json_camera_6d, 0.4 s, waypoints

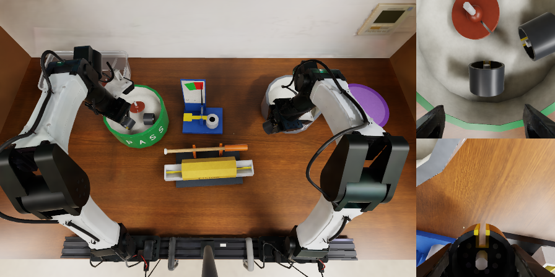R 214 -44 743, -30 37 88, 24 92 -31, 45. L -288 -80 717, 3 25 97, 89 43 -14, 62. Camera 785, 0 -39 -92
{"right": {"position": [0.214, -0.044, 0.743], "rotation": [0.924, -0.116, 0.366, 0.237, 0.921, -0.308], "gripper": 0.045}, "left": {"position": [-0.288, -0.080, 0.717], "rotation": [0.447, -0.870, 0.209, 0.894, 0.425, -0.142], "gripper": 0.062}}

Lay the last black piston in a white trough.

{"right": {"position": [0.152, 0.039, 0.705], "rotation": [0.638, 0.117, 0.761, 0.126, 0.959, -0.253], "gripper": 0.033}, "left": {"position": [-0.288, -0.080, 0.717], "rotation": [0.447, -0.870, 0.208, 0.894, 0.426, -0.142], "gripper": 0.062}}
